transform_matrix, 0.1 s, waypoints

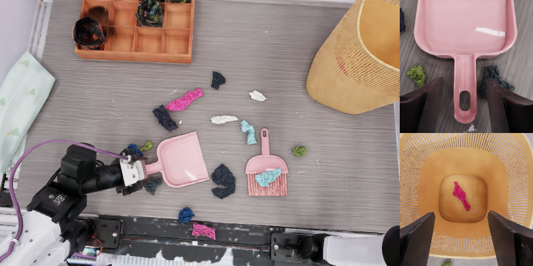R 448 -400 368, 80 -18 -57, -23 -97 -1, 65. L 178 145 47, 28 -79 -54, -94 -34 0, 52. Camera 161 -1 751, 18 1 -98, 7 -100 0
right matrix: 0.557 -0.226 0.799 0.448 -0.135 -0.974 -0.181 -0.400 0.820 -0.007 -0.573 0.368; gripper: 0.065
left matrix: 0.184 -0.941 0.283 0.178 -0.507 -0.338 -0.793 0.145 0.842 0.002 -0.539 0.047; gripper: 0.052

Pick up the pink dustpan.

right matrix: 0.531 -0.215 0.820 0.456 -0.118 -0.977 -0.179 -0.402 0.839 -0.002 -0.544 0.372; gripper: 0.066
left matrix: 0.193 -0.939 0.286 0.178 -0.501 -0.345 -0.794 0.146 0.844 0.010 -0.537 0.047; gripper: 0.051
